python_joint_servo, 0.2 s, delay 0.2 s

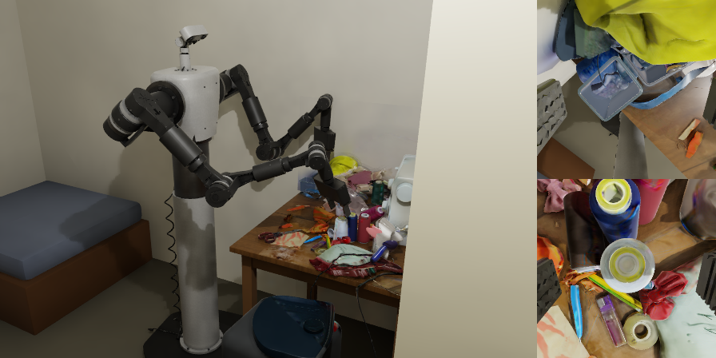R joints -48 97 81 -68 17 91 -38, 676 -93 155, 27 34 -90, 79 -61 0, 80. L joints -119 -102 93 -108 16 139 -39, 477 434 179, -3 2 -100, 68 -73 -3, 80. Camera 996 -1736 878, -32 88 -34, 94 35 0
right.servo_j([-0.839, 1.689, 1.420, -1.190, 0.298, 1.585, -0.657])
right.gripper.move(0.080)
left.servo_j([-2.076, -1.788, 1.615, -1.887, 0.271, 2.424, -0.688])
left.gripper.move(0.080)

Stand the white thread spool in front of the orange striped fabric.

right.servo_j([-0.838, 1.701, 1.414, -1.115, 0.287, 1.517, -0.664])
